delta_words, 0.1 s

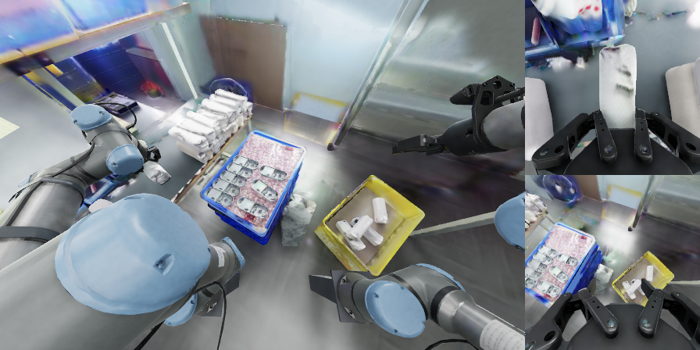R 416 340 284, 1 88 48, 100 2 -5, 88. L -516 529 381, -20 97 16, 62 0 78, 50. Camera 1364, -3 85 53, 100 3 0

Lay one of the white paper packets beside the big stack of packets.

L right 26 down 12 away 43 ccw 8 close 39
